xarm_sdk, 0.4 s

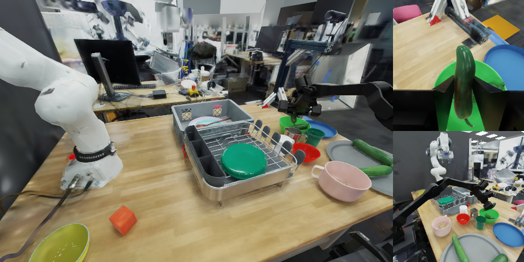R 626 -168 122, 54 -41 -74, -59 -80 1, 23. Camera 47 571 519, 80 -25 -55, -30 -95 0
arm.set_servo_cartesian([625.5, -168.4, 121.6, 179.2, -42.7, -35.9])
arm.set_gripper_position(228)

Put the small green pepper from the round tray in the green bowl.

arm.set_servo_cartesian([624.2, -169.6, 93.8, 179.2, -42.1, -35.9])
arm.set_gripper_position(168)
